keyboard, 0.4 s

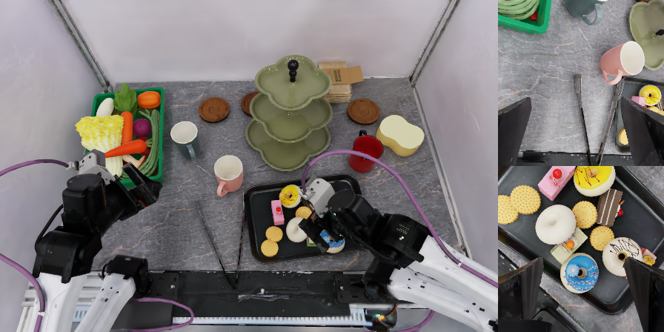R 146 795 309, -43 69 58, 67 -19 72, 87. L -288 709 347, 9 55 83, 87 -45 20, 92. Camera 940, -4 86 50, 100 5 0

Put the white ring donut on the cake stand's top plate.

R> a21 f13 s3 k2 q11 l5 x1
